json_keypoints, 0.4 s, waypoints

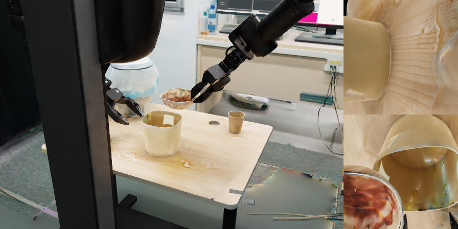R 323 -119 195, 9 65 -76, 10 75 66, 8. L 240 92 91, -2 -83 -56, 100 0 -3, 92. Camera -789 -568 680, 82 40 -42, 44 -90 0
{"right": {"points": [311.8, -196.9, 285.2, 321.5, -129.5, 185.4, 324.4, -108.7, 203.6]}, "left": {"points": [242.7, 191.3, 158.3, 296.7, 92.2, 88.9, 184.3, 92.0, 92.8]}}

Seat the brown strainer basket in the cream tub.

{"right": {"points": [269.1, -181.0, 283.6, 272.9, -110.7, 185.9, 273.9, -95.6, 198.9]}, "left": {"points": [242.9, 191.3, 158.5, 296.8, 92.3, 88.9, 184.5, 92.2, 92.8]}}
